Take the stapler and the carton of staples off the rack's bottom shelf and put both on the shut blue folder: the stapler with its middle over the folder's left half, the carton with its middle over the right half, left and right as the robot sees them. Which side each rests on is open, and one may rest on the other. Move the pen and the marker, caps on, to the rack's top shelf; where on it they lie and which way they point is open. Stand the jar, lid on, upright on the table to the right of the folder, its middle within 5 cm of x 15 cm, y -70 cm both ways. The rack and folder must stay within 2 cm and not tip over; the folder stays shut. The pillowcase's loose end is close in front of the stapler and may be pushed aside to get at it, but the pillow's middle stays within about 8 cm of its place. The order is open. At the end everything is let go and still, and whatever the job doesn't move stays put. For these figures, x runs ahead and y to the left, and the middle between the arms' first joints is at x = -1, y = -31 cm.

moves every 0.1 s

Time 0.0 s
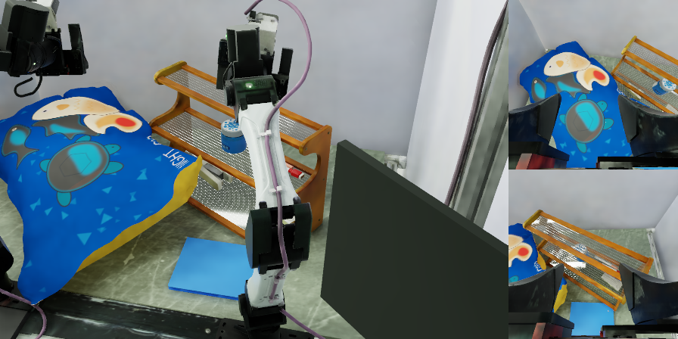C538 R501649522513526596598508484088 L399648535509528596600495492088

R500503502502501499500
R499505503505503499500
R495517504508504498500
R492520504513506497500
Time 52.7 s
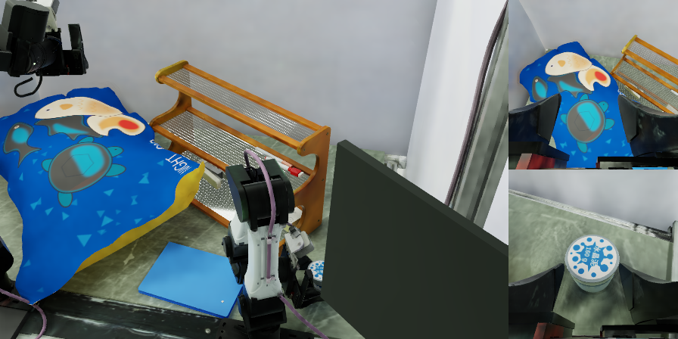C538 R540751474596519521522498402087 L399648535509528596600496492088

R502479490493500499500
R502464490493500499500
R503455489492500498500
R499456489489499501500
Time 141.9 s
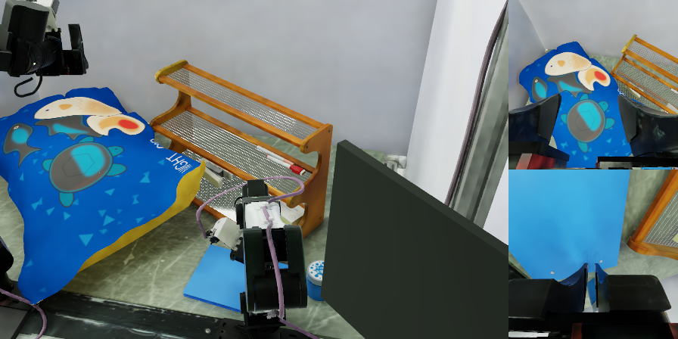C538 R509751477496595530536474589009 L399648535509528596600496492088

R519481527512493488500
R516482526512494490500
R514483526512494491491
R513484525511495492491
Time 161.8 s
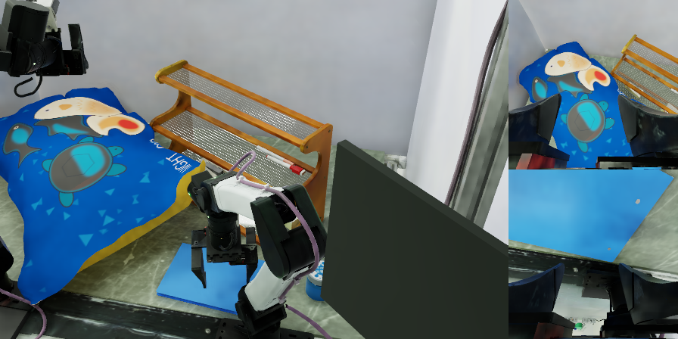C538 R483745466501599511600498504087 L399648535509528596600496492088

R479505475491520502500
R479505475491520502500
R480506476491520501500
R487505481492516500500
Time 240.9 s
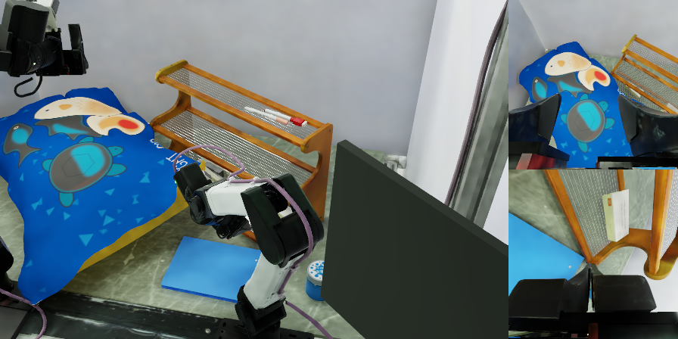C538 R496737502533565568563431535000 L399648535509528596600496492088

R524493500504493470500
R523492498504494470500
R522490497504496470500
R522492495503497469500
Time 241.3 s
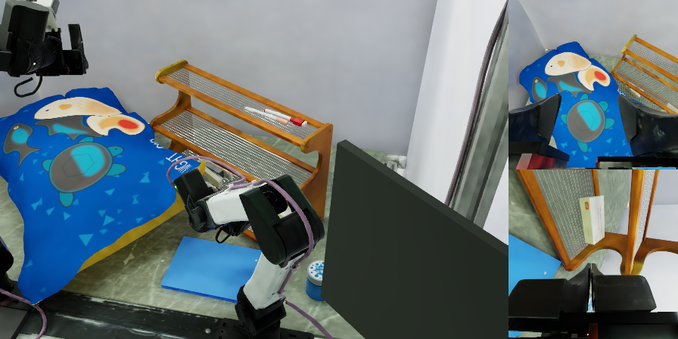C538 R501732506543549576542415531000 L399648535509528596600496492088

R522496498503498472500
R520500502503499475500
R521510508503501482500
R522515514504502488500
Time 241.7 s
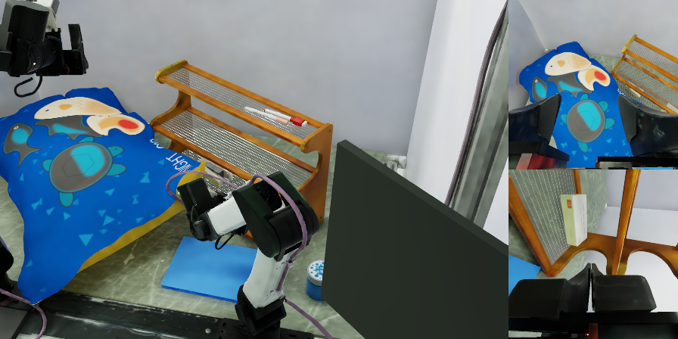C538 R506731509550535579523406526000 L399648535509528596600496492088

R519514510503502493500
R515515508503501495500
R510515507502500498500
R511520506
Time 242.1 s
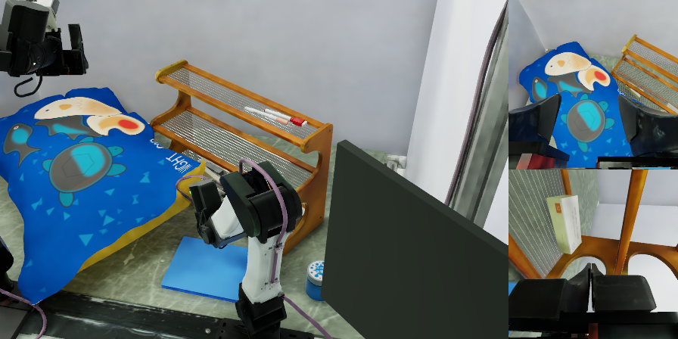C538 R511733515555527579520404520000 L399648535509528596600496492088

R511521502498500498500
R508521497496499499500
R505522494494498499500
R505523492492498499500
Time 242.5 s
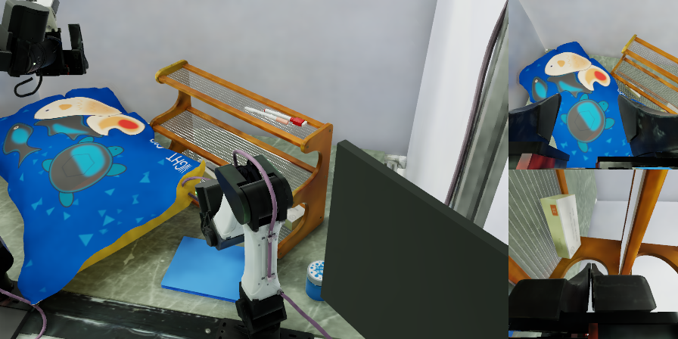C538 R513734517557525578519403517000 L399648535509528596600496492088

R505525490491498499500
R506527489490499499500
R505527488489499499500
R504524488490498499500
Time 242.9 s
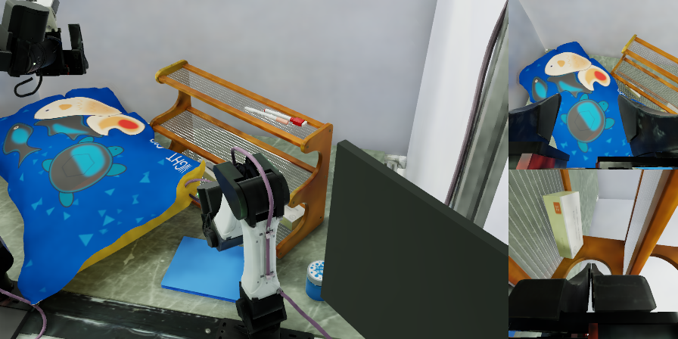C538 R515737517559526577518403519000 L399648535509528596600496492088

R503521489491498500500
R502520489492498500500
R502520489492498500500
R502520489492498500500
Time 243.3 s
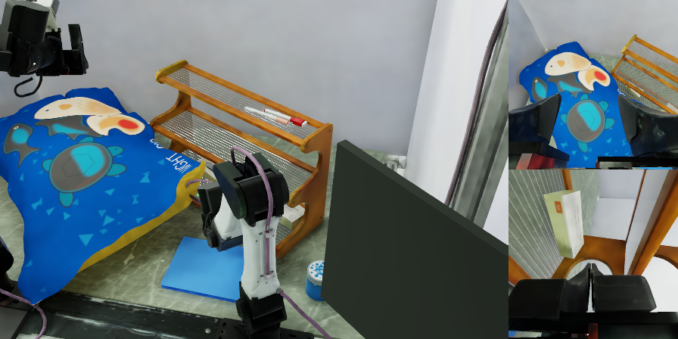C538 R515737517559526577518403519000 L399648535509528596600496492088

R502519489492498500500
R502517490493498500500
R501514492494498500500
R500509495496499501500
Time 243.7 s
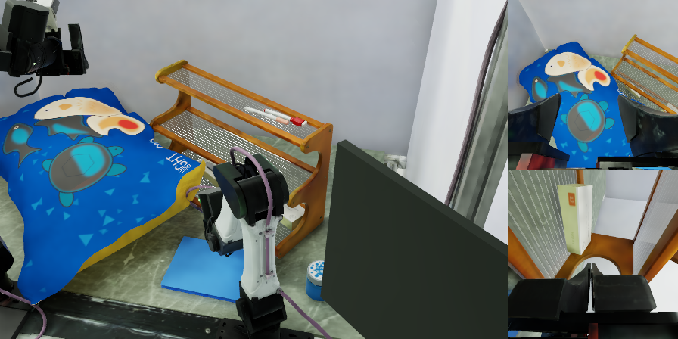C538 R515741514558530576517405525000 L399648535509528596600496492088

R500505498
hold
hold
R500497501
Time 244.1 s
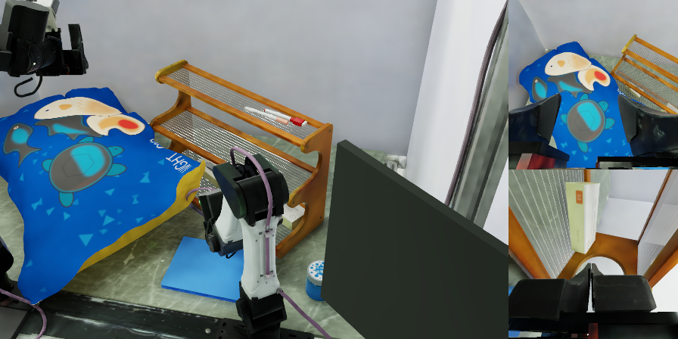C538 R515742513557532576518405527000 L399648535509528596600496492088

R500497501
R500497501
R500497501
R500497501
R500497501
R500497501
R500497501
R500497501
R500497501
R500497501
R500498501
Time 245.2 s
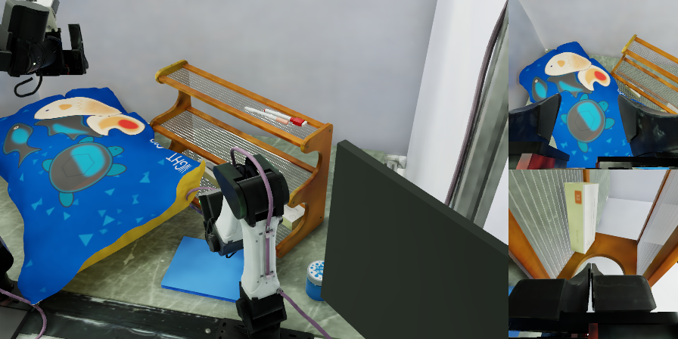C538 R515742514557532576518405526000 L399648535509528596600496492088

hold
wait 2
R500498507501498499500
R501498513502495499500
R505498522504493499500
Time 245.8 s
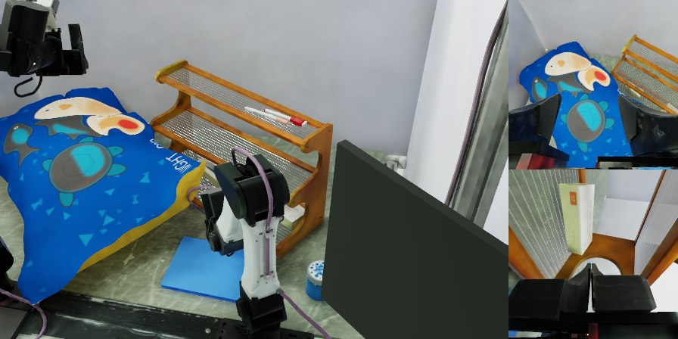C538 R516741515557530576518405525000 L399648535509528596600496492088

R508501528504490498500
R513506530502490498500
R515506530500490498500
R516505530500492499500
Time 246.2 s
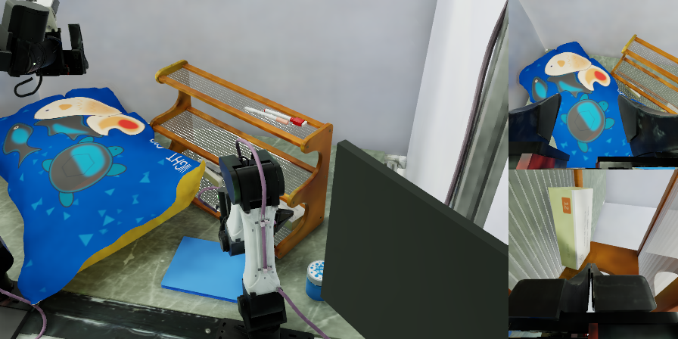C538 R523743521555530578515405526000 L399648535509528596600496492088

R513502531500492499500
R506500528501493500500
R504501524501493500500
R503502521500494500500
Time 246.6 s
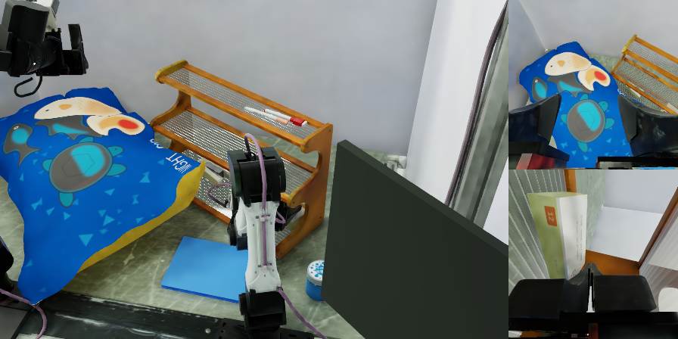C538 R528744527553530579514405526000 L399648535509528596600496492088

R504503519500495500500
R503503516500496500500
R502503514499496501500
R502504512499497501500
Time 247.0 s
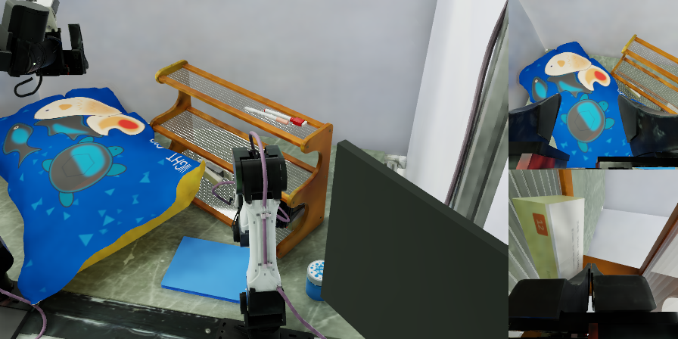C538 R530744530552530580514405526000 L399648535509528596600496492088

R503505512498498501500
R501507510497498500500
R502508508497499501500
R502508505
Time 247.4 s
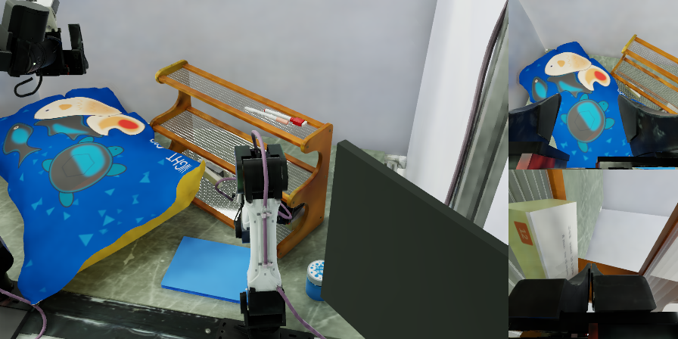C538 R532743532553530579515405526000 L399648535509528596600496492088

R502507504
R500507504
R498506504
R497506505
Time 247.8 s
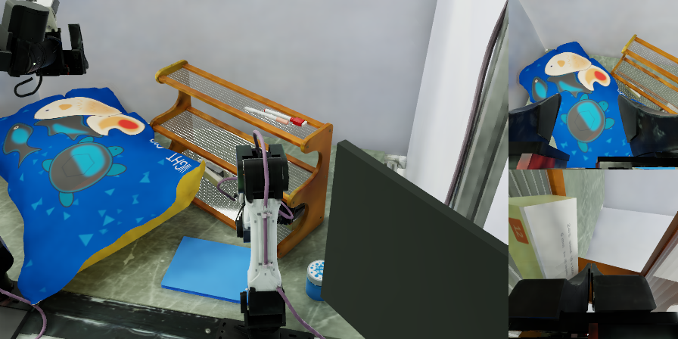C538 R533744532553531579516405526000 L399648535509528596600496492088

R497506505
R497505505
R497505504
R498505502
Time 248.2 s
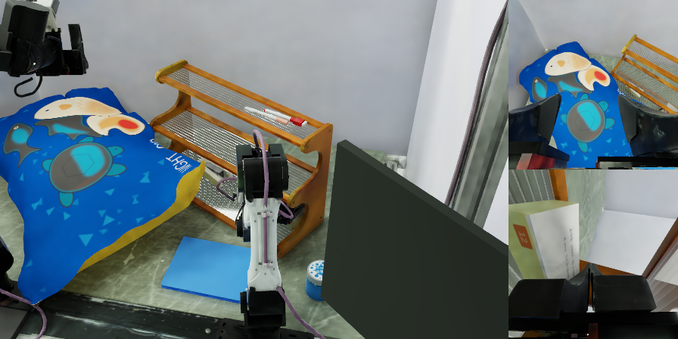C538 R532744533552531579516405527000 L399648535509528596600496492088

R499503501
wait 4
R500501499500501500500
R500502499
R500506498498501501500
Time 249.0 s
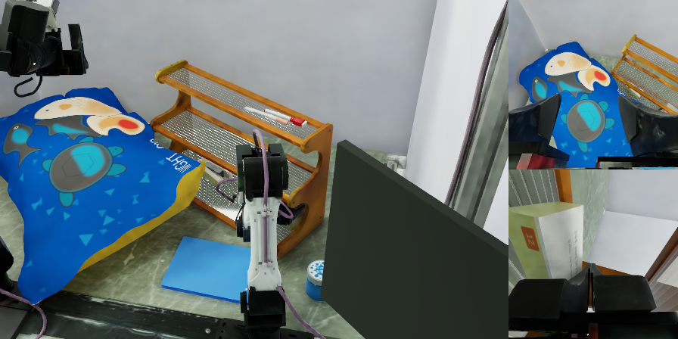C538 R532746533551533579516405529000 L399648535509528596600496492088

R500509496496501502500
R499511496496501502500
R499512496496501503500
R498512496496501503500
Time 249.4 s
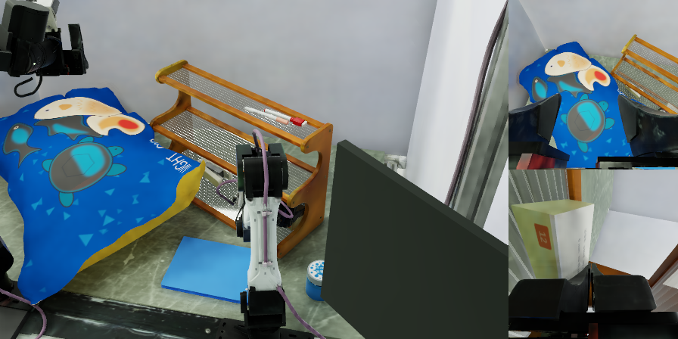C538 R532747533551536578516407532000 L399648535509528596600496492088

R498513496496501504500
R498515495495500504500
R497518494494500504500
R497521492492500504500
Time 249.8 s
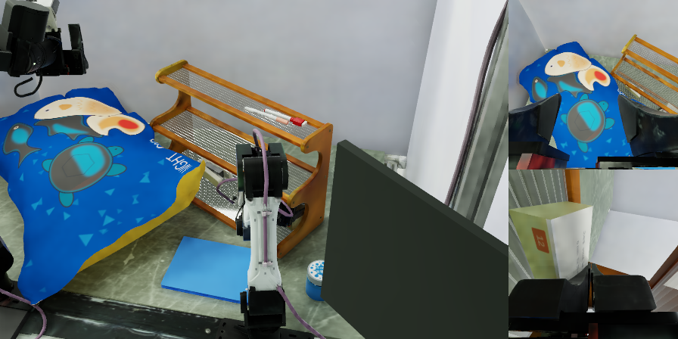C538 R532748533552536578518407531000 L399648535509528596600496492088

R496524490490500505500
R494527486487500506500
R492531482485499507500
R489533477482499507500
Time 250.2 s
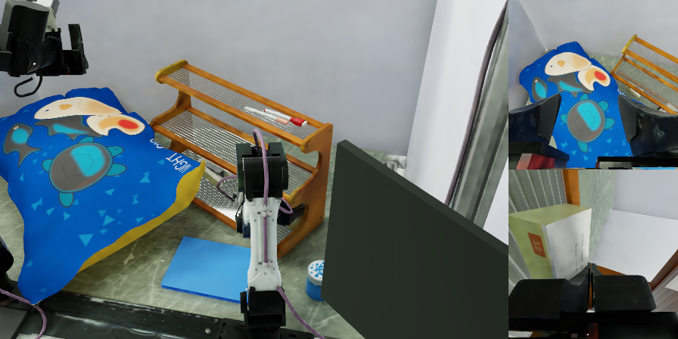C538 R532748534552538577520407532000 L399648535509528596600496492088

R487535473480498508500
R485535471479498508500
R482535469478498508500
R482530471481498506500
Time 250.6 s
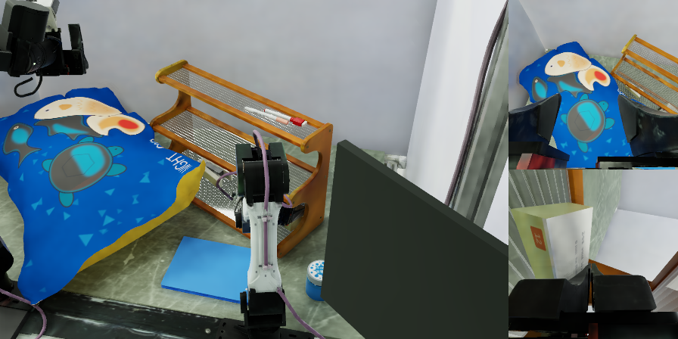C538 R531748532551543574524410536000 L399648535509528596600496492088

R483526473485498505500
R487517478491499502500
R491510482496500500500
R494502485500500497500
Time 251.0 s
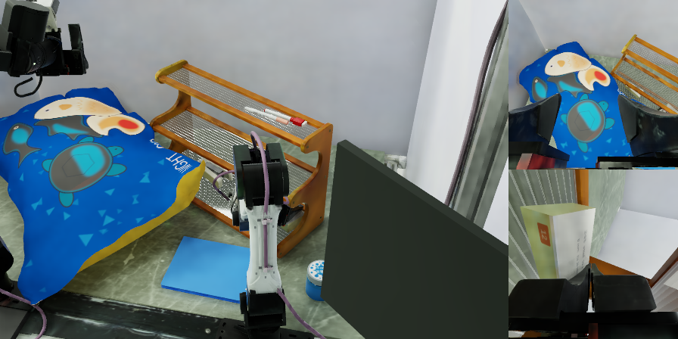C538 R529747530551545574525411538000 L399648535509528596600496492088

R495495487504500496500
R496490490506500494500
R498485493508501493500
R503482497510501493500
